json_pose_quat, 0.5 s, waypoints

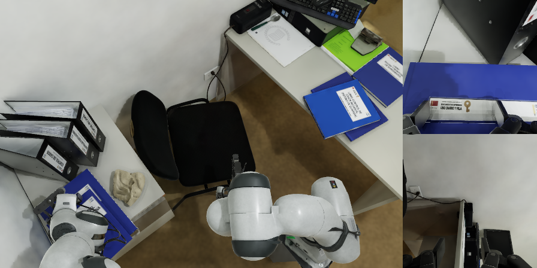R 395 -274 42, 83 -56 0, 0 -1 100, 54. L 657 407 52, 56 7 -82, 12 -99 0, 89. Camera 137 105 1358, 31 -23 -92, -60 -80 0
{"right": {"position": [0.395, -0.274, 0.042], "rotation": [0.622, 0.628, 0.329, 0.333], "gripper": 0.054}, "left": {"position": [0.657, 0.407, 0.052], "rotation": [0.020, -0.953, -0.058, -0.295], "gripper": 0.089}}

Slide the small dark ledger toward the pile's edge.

{"right": {"position": [0.403, -0.189, 0.040], "rotation": [0.589, 0.589, 0.391, 0.391]}, "left": {"position": [0.618, 0.402, 0.033], "rotation": [0.018, -0.959, -0.056, -0.276]}}
